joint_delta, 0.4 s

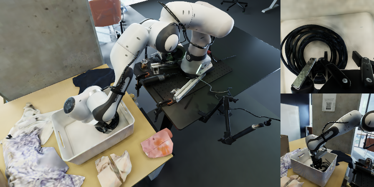R joints 0 74 11 -57 -10 110 10, 657 78 41, -35 0 -94, 1 100 -1, 64. Camera 669 495 868, -28 -53 -80, -88 47 0

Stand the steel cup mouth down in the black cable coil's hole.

R501504500508500499499500
